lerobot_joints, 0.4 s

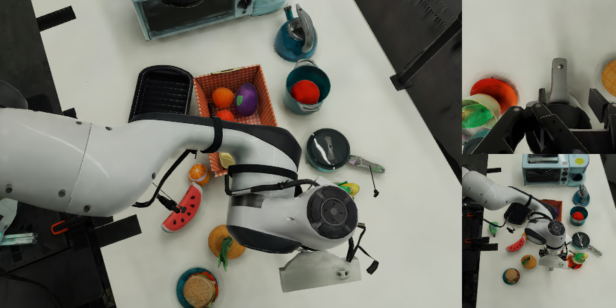R joints -25 43 -5 -75 5 118 -107, 647 -356 134, 0 0 -100, -97 24 0, 55. Camera 499 -375 963, 12 27 -95, 92 -39 0
{"j1.pos": -25.2, "j2.pos": 42.8, "j3.pos": -5.2, "j4.pos": -75.2, "j5.pos": 4.8, "j6.pos": 118.1, "j7.pos": -106.9, "grip.pos": 62}

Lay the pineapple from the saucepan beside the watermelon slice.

{"j1.pos": -25.4, "j2.pos": 47.4, "j3.pos": -4.7, "j4.pos": -75.3, "j5.pos": 4.9, "j6.pos": 123.0, "j7.pos": -106.9, "grip.pos": 62}
